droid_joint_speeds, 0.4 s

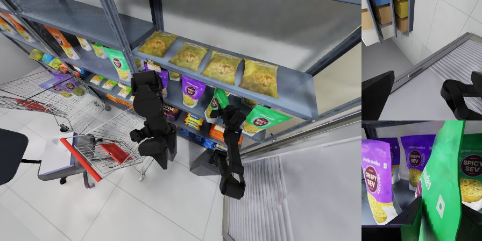R joints -170 48 25 16 -25 0, 299 -80 230, 82 57 -12, 57 -82 -5, 23. L joints 41 72 123 -86 -4 109, -174 35 449, -56 -60 -57, 64 13 -76, 86. Camera -213 -17 815, 43 19 -89, 45 -89 3

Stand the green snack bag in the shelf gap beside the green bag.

[0.00, 0.02, -0.06, 0.08, 0.00, 0.00, 0.79, 0.00, 0.00, 0.00, 0.00, 0.00, 0.00, 0.00]
